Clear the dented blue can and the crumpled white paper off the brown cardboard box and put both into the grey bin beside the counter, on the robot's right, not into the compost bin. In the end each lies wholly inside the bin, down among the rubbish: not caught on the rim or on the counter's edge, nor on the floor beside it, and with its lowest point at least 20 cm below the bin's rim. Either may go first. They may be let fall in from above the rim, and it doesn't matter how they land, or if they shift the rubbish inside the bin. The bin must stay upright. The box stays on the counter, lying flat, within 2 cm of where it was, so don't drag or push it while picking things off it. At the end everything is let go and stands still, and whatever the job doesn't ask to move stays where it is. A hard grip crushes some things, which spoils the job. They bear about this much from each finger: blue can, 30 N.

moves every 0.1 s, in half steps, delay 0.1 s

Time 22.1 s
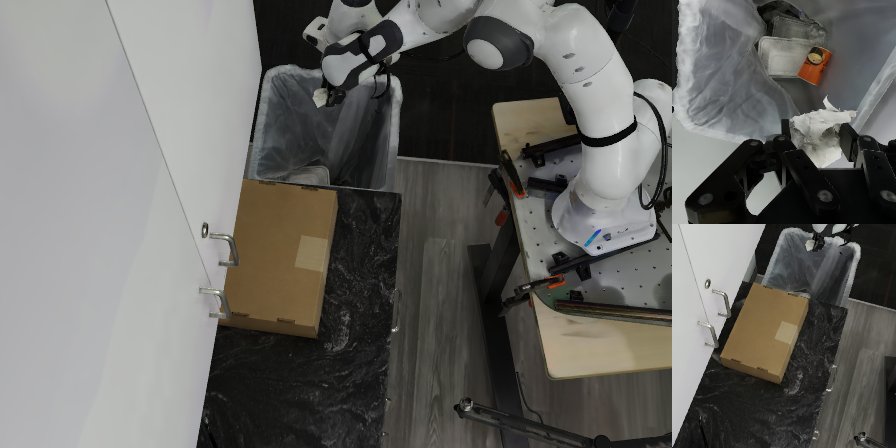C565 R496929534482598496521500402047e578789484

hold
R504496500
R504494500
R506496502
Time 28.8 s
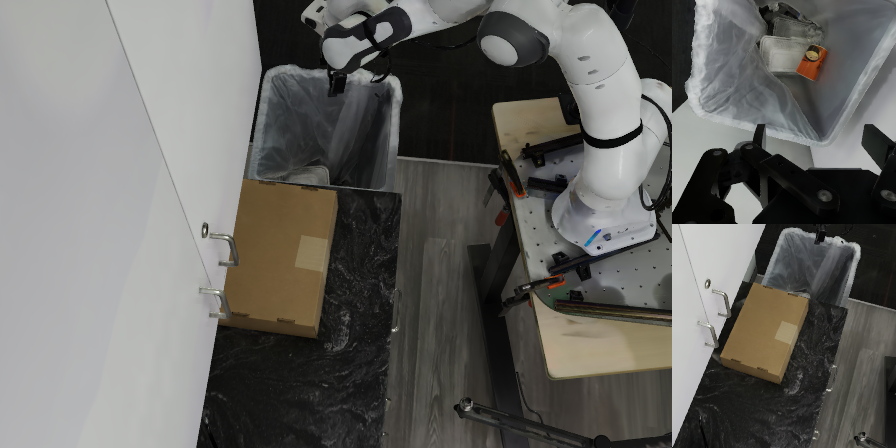C565 R496914535483598496521500402088e582781480

hold
hold
hold
hold
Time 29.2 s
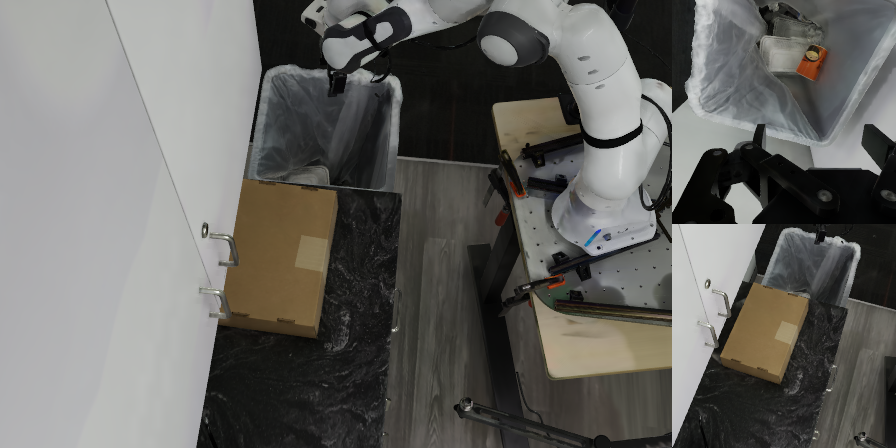C565 R496914535483598496521500402088e582781480

done
